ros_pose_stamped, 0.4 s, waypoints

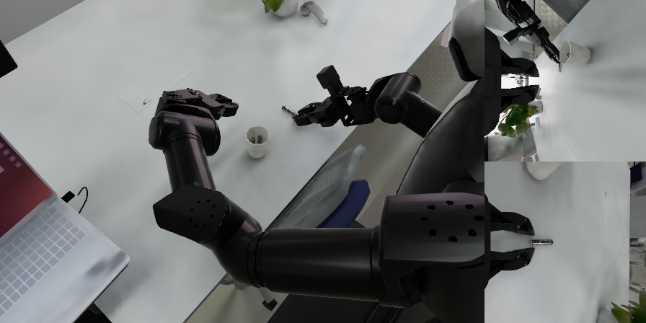R 457 -220 15, 71 0 -70, 1 -100 0, 27. L 559 -23 165, 2 -80 -59, 100 2 0, 16. Camera 100 469 936, 35 -41 -85, -76 -65 0
right_pose: {position: {x: 0.4572, y: -0.2196, z: 0.0151}, orientation: {x: -0.923, y: -0.003, z: -0.385, w: 0.001}}
right_gripper: {position: 0.0275}
left_pose: {position: {x: 0.5593, y: -0.0231, z: 0.1653}, orientation: {x: 0.624, y: 0.638, z: -0.314, w: 0.324}}
left_gripper: {position: 0.0156}

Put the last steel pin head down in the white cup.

right_pose: {position: {x: 0.4502, y: -0.2232, z: 0.0121}, orientation: {x: -0.923, y: -0.002, z: -0.385, w: -0.001}}
right_gripper: {position: 0.0285}
left_pose: {position: {x: 0.5593, y: -0.0231, z: 0.1651}, orientation: {x: 0.624, y: 0.638, z: -0.314, w: 0.324}}
left_gripper: {position: 0.0145}
